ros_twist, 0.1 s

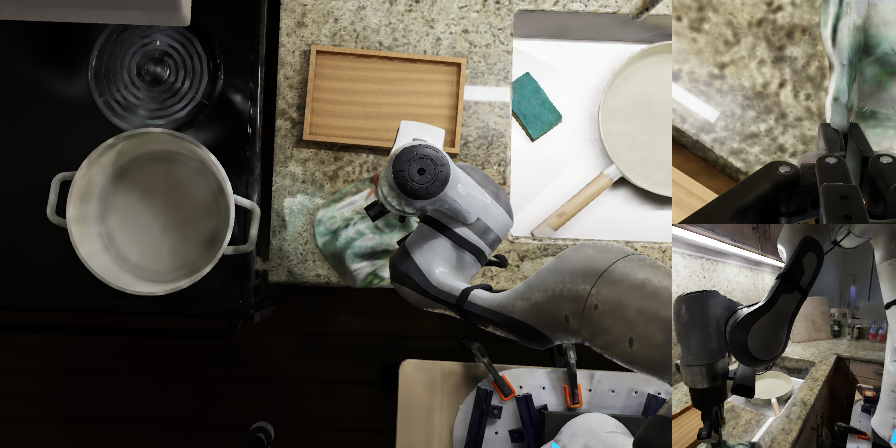R 407 345 62, 1 -2 -100, -58 81 -2, 9. Camera 265 449 1400, 7 0 -100, 4 -100 0

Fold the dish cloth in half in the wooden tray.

twist: {linear: {x: 0.103, y: 0.041, z: 0.001}, angular: {x: 0.02, y: 0.01, z: 1.02}}
gripper: {position: 0.000}
